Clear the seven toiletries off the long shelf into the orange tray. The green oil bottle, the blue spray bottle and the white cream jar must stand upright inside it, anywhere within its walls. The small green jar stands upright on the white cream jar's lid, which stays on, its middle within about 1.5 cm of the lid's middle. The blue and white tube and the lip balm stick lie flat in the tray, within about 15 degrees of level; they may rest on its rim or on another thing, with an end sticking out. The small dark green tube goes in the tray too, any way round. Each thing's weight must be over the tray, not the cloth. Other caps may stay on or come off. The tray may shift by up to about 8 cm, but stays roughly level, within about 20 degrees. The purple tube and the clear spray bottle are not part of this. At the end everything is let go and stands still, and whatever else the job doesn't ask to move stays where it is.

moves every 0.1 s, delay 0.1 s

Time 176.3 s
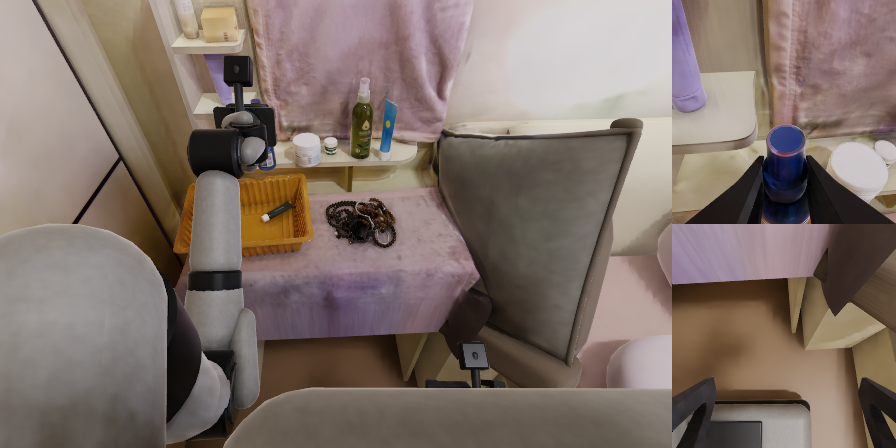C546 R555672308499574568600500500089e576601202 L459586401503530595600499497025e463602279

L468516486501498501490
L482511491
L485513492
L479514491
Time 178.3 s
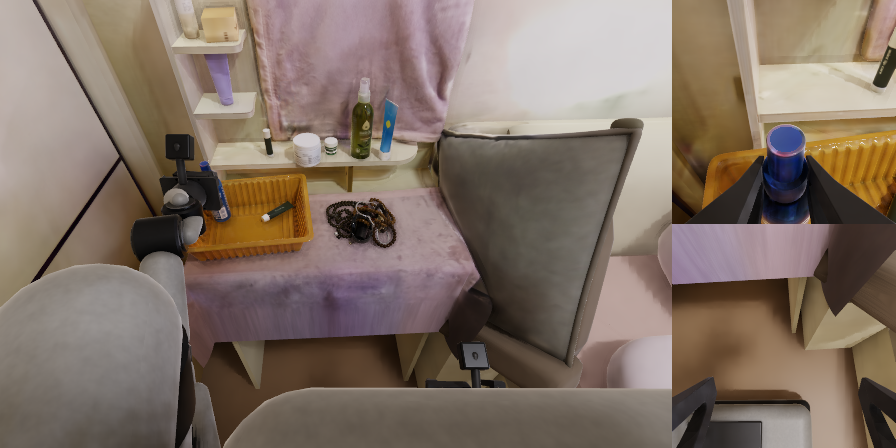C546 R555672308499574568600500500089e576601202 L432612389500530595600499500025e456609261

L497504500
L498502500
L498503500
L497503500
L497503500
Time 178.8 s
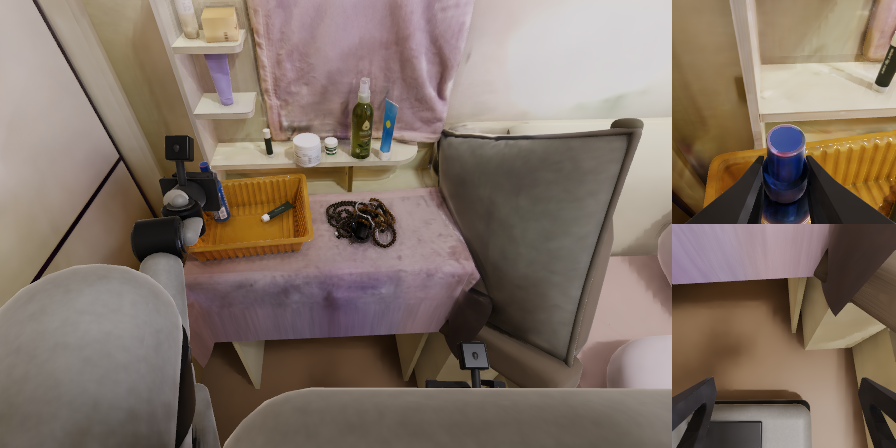C546 R555672308499574568600500500089e576601202 L431612389500529596600499500025e456609260

L498503499
L499503499
L499502500
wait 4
L500501499500500500520
L500501499500500500520
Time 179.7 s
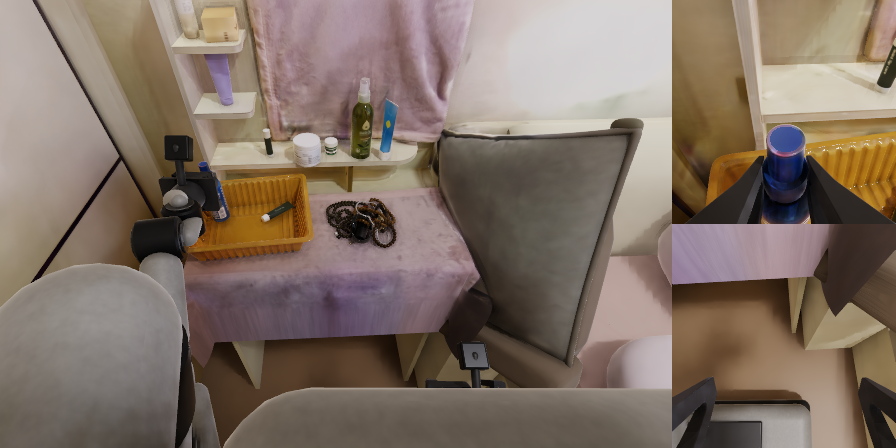C546 R555672308499574568600500500089e576601202 L431612389500529596600500501026e456609261

L500501499500500500517
L500498500
L501495501
L500495501
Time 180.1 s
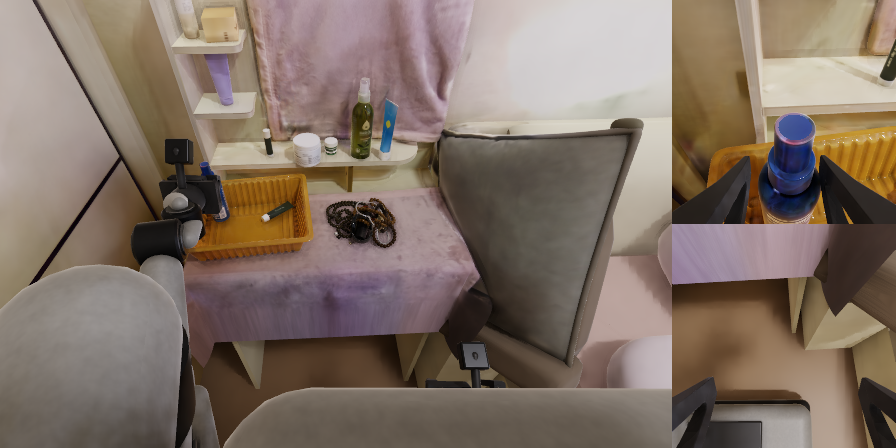C546 R555672308499574568600500500089e576601202 L431613388499530595600499501043e456610259

L501496501
L506491489
L511485476
L509490479
L517499493502500500500
L529498503506501499500
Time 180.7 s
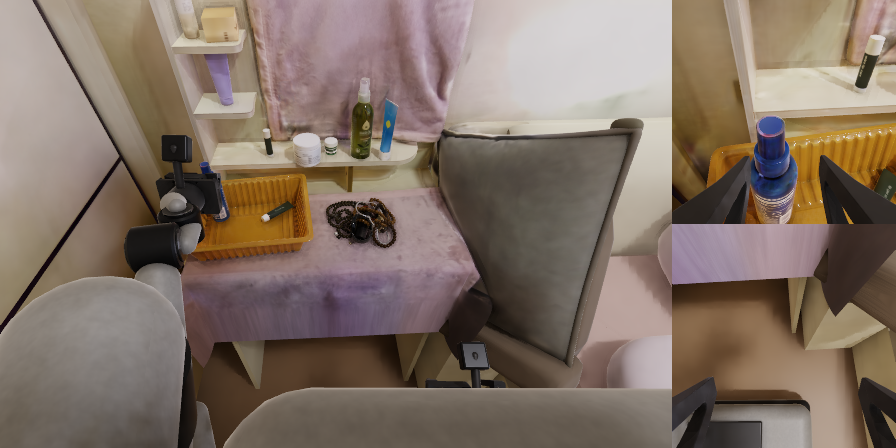C546 R555672308499574568600500500089e576601202 L434608383500528596600500500043e457611255

L540494507510503499500
L532493514510502500500
L527496521509502500500
L523498524507502499500
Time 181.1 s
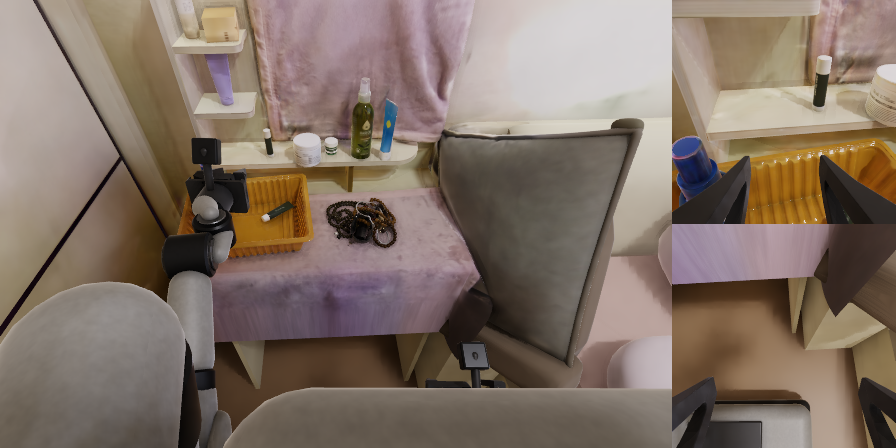C546 R555672308499574568600500500089e576601202 L447607387504516599600500496043e461612255

L517494519506501499500
L512494518505500500500
L509497518504500500500
L509498517
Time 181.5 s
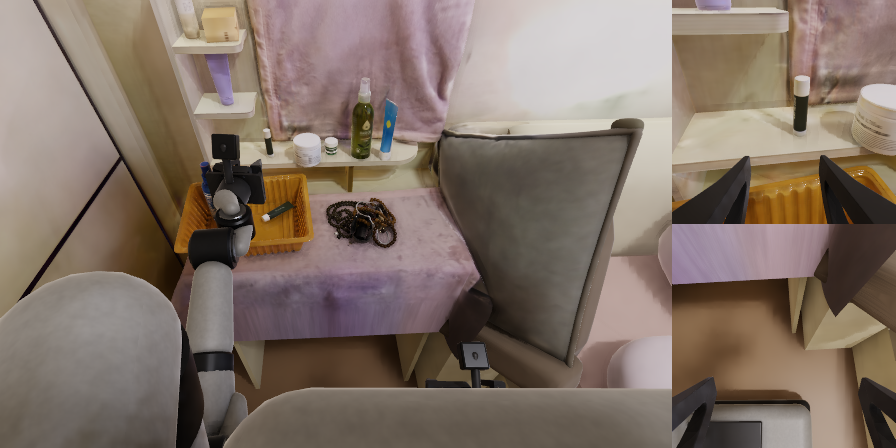C546 R555672308499574568600500500089e576601202 L453606394505508600600500495043e464611260

L508496514503501500500
L507496512
L507499509
L507498508502500500500
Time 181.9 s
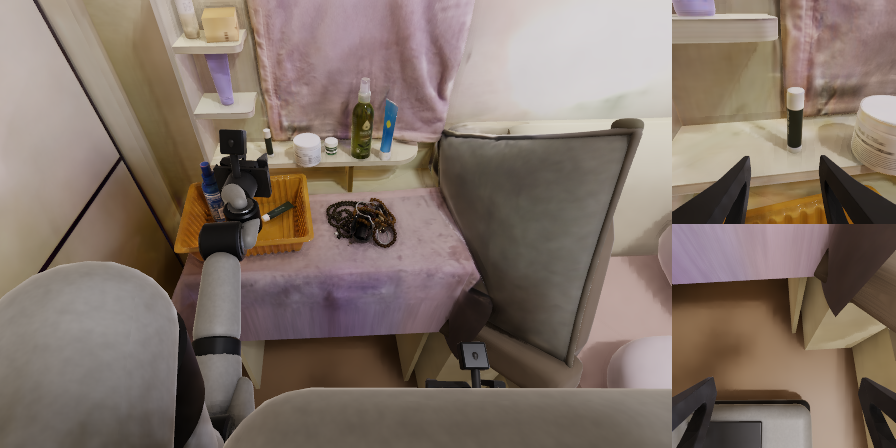C546 R555672308499574568600500500089e576601202 L455606399506505600600500494043e464610265

L507497508
L505499508
L506498508501501500500
L505497506
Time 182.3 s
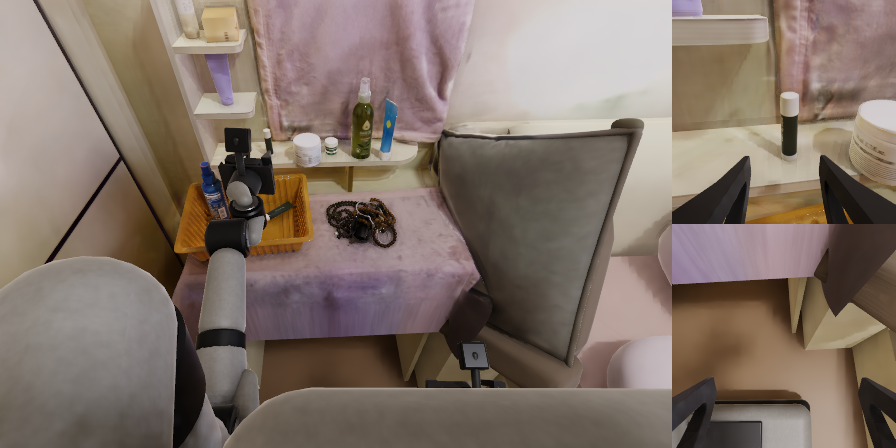C546 R555672308499574568600500500089e576601202 L457606402506503600600500494043e465609267

L504498503
L504499502
L503499501
L503499501
L503499501
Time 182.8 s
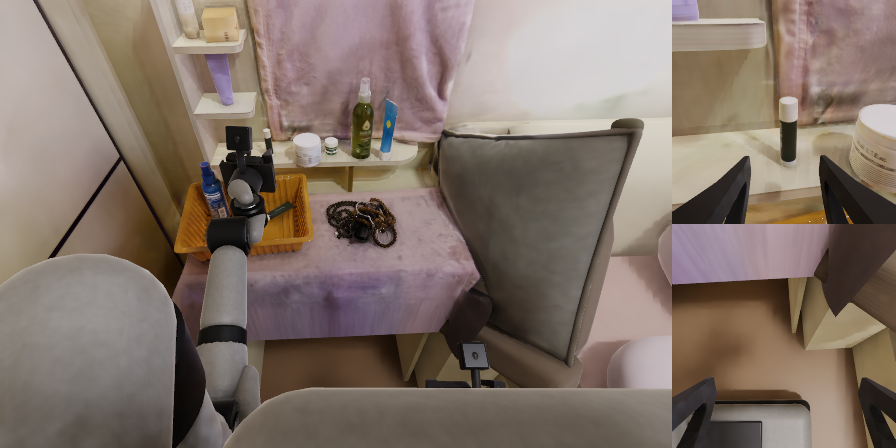C546 R555672308499574568600500500089e576601202 L457605403506503600600500494043e465609268

L502499501
hold
hold
hold
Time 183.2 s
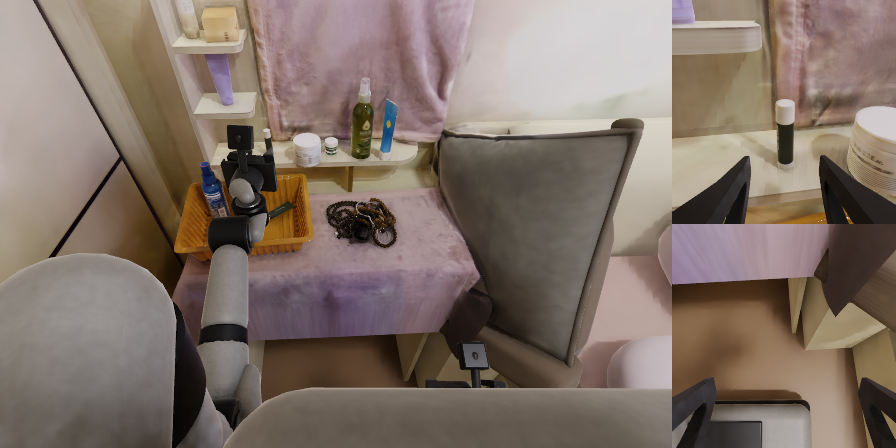C546 R555672308499574568600500500089e576601202 L458605403507503600600500493043e466608269

hold
L502500512
L504501524
L504498531
L503495531
L501496518
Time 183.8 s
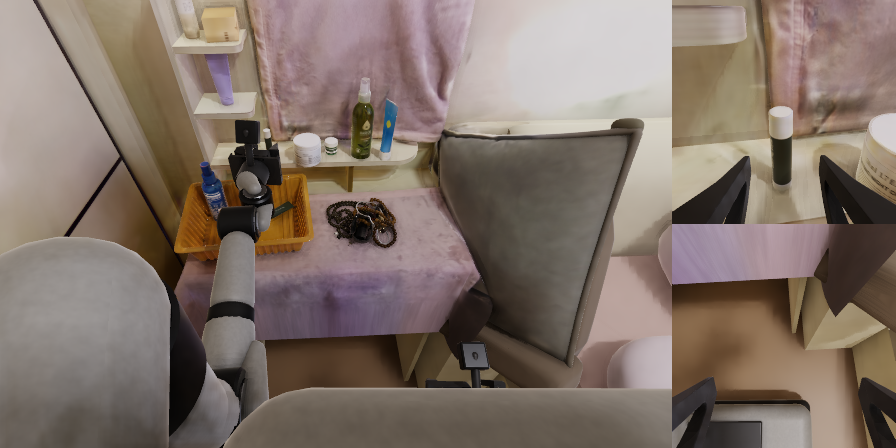C546 R555672308499574568600500500089e576601202 L459607412507503600600500493043e466605276

L499499511
L499503510
L499505507499499500460
L499498503501499500460
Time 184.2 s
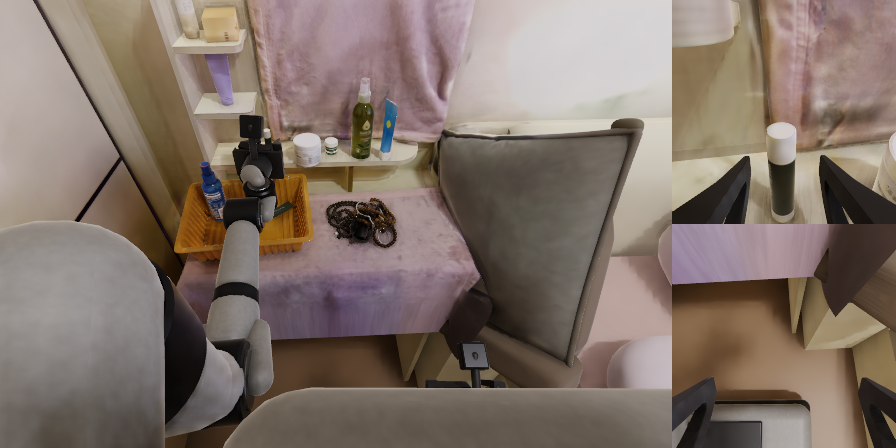C546 R555672308499574568600500500089e576601202 L459608417507503600600500493036e467601282

L498496501501499500472
L498498500500500500487
L498500500500500500487
L497500500500499500487
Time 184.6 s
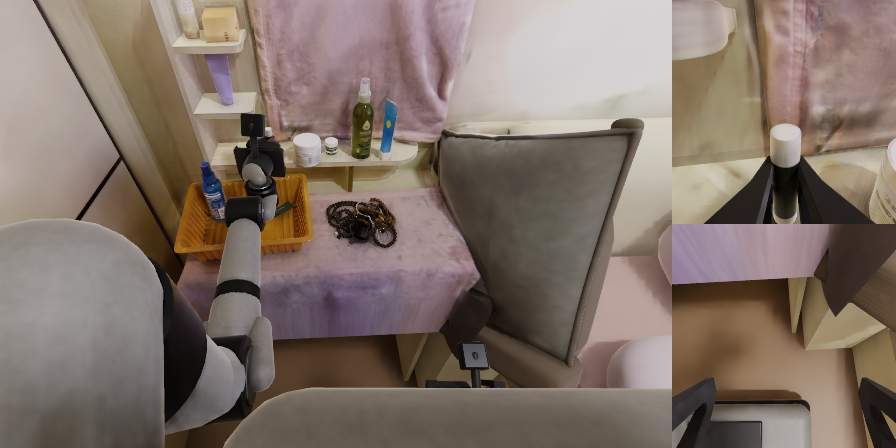C546 R555672308499574568600500500089e576601202 L460607418507502600600501493014e467600283

L498494500
L499489500
L499481491
L498479481
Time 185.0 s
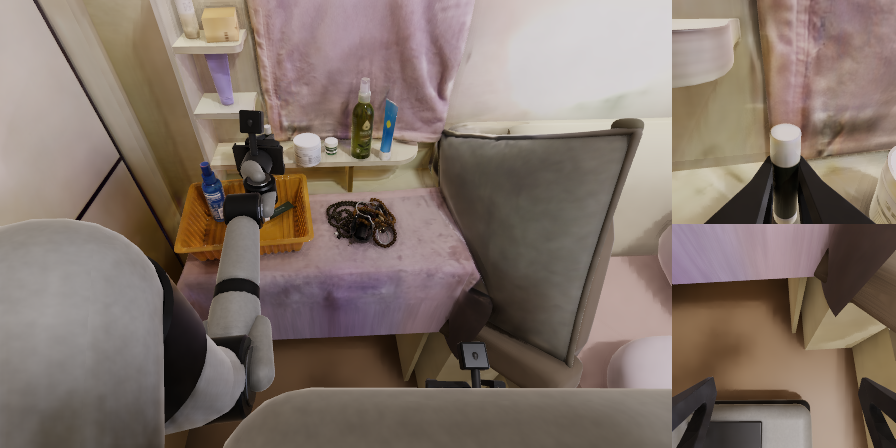C546 R555672308499574568600500500089e576601202 L459604418507502600600501493014e467601282

L499489485
L498506493
L500508498
L500504499
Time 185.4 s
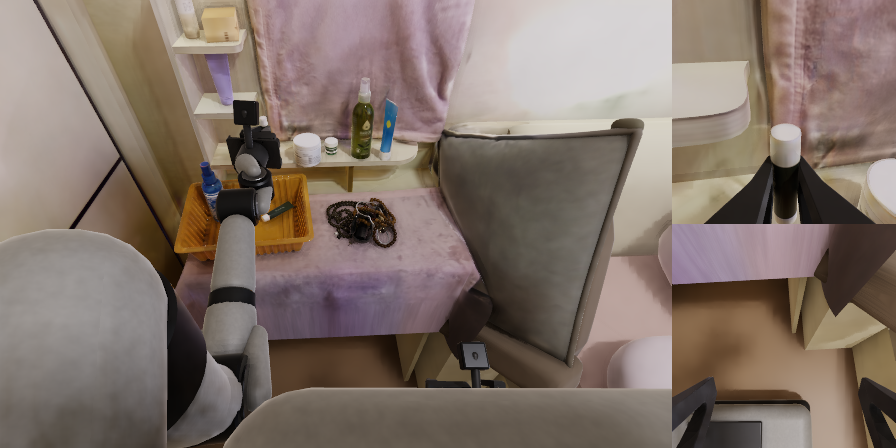C546 R555672308499574568600500500089e576601202 L459598414506501600600501494014e467603279

L501503499
L501503499
L501502500
hold
hold
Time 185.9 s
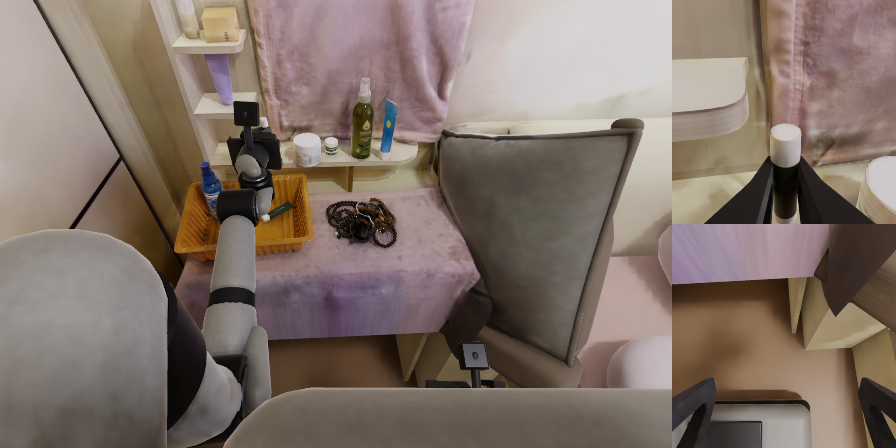C546 R555672308499574568600500500089e576601202 L459599414506501600600501494014e467603279

hold
hold
L500503492492500499490
L499506485484500499490
L498505479483500500490
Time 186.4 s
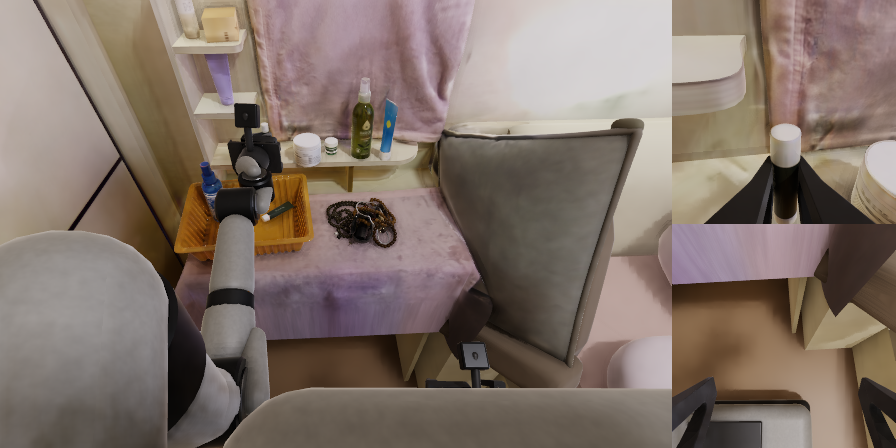C546 R555672308499574568600500500089e576601202 L459602412507511599600498493014e466604278

L499509476483500500490
L500513475482501500490
L500517475481501500490
L499515476482500500490
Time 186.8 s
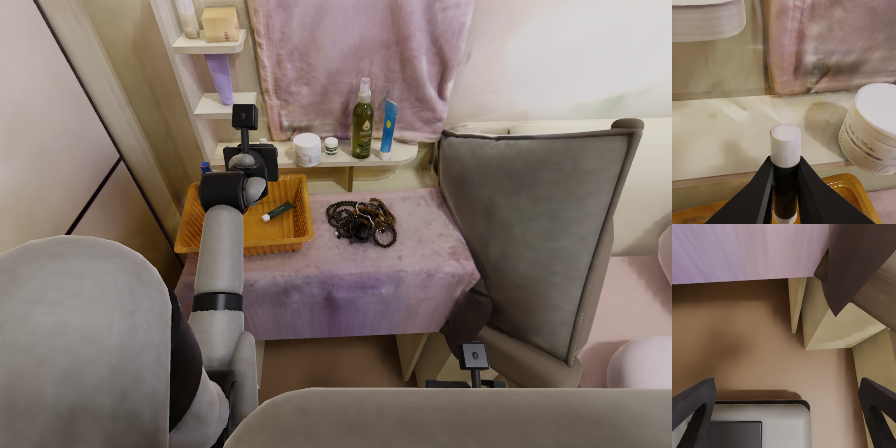C546 R555672308499574568600500500089e576601202 L459608402508538592600496493014e463605275

L499513477483500500490
L499514477483500500490
L499512479483500500490
L499512480483500500490
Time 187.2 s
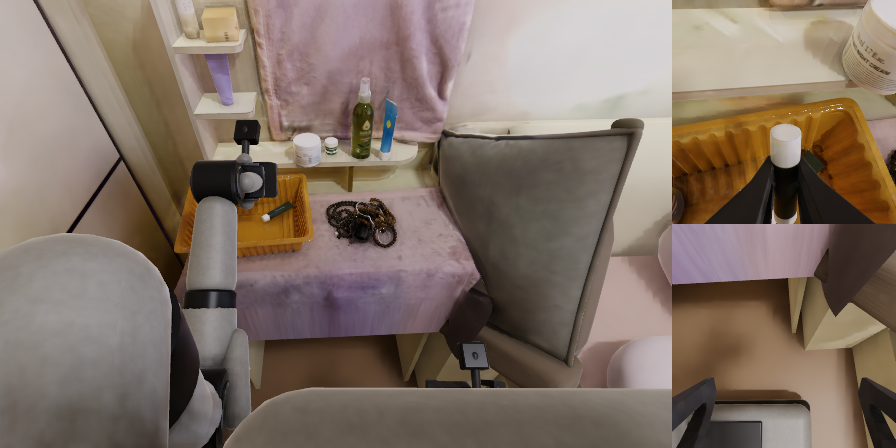C546 R555672308499574568600500500089e576601202 L460618391509562578600493494014e461604275

L498513480483500500490
L498516480483500500490
L498519480482500500490
L498519481482500500490
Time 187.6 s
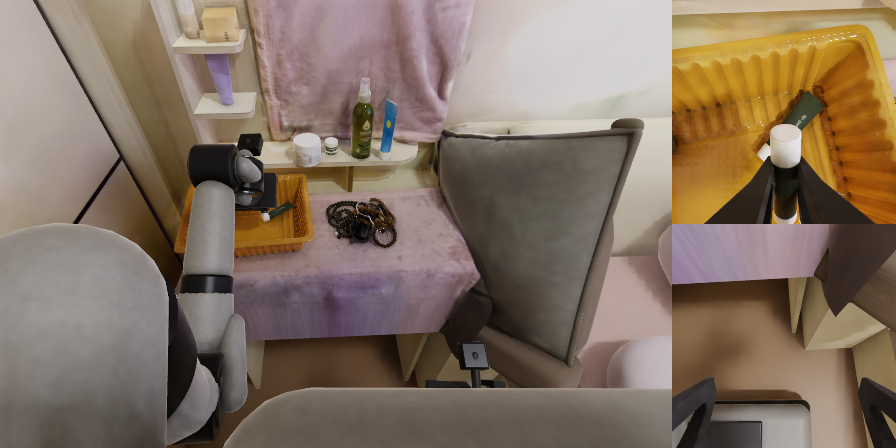C546 R555672308499574568600500500089e576601202 L460625382510581559600491496014e459601279

L499517484483500500490
L496509491490499501490
L494507495492499501490
L499510495491500499490
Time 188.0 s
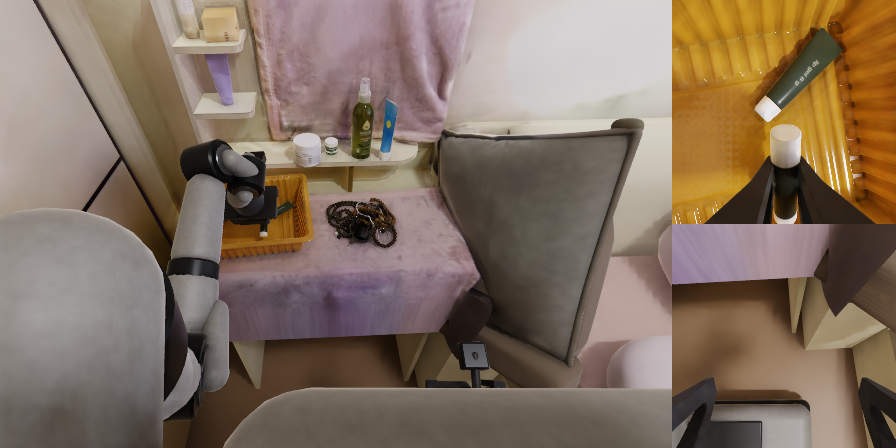C546 R555672308500574568600500500089e576601203 L460633376510591540600490498014e455596283

L499509494491500500490
R499497503 L499503497493500500490
R499499502 L500500499496500500490
L500499500496500500490
